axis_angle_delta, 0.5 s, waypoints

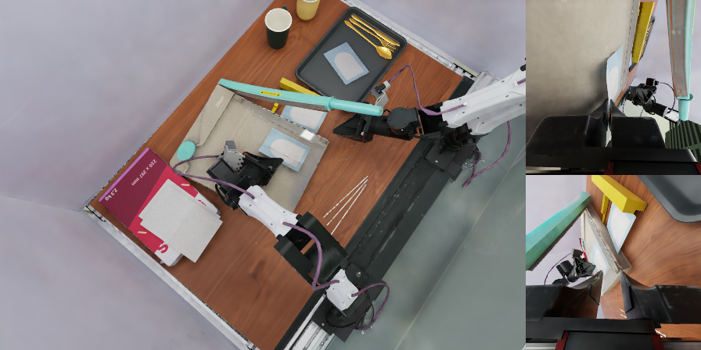R 296 -82 83, 87 22 -45, -35 -37 -86, 36. L 392 108 62, 10 -85 -51, 8 -50 86, 1. Camera 268 330 954, 14 -18 -97, -78 -62 0

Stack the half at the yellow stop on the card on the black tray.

right position: 1.9 -0.5 -2.4; rotation: 0.78 -0.13 -0.61 9.6; gripper: 3.4
left position: 0.0 0.0 0.0; rotation: -0.77 0.62 0.16 0.2; gripper: 0.0
